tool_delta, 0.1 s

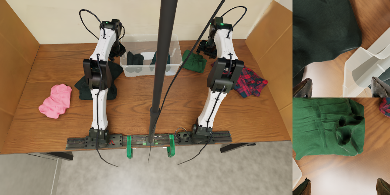R 357 716 662, 6 96 27, 91 6 -41, 65. L -175 738 652, -9 99 14, 71 -3 71, 61. Camera 893, 1 89 46, 100 -1 0

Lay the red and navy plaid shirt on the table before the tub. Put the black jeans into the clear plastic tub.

R506535494497501505501 L502483476496498488501
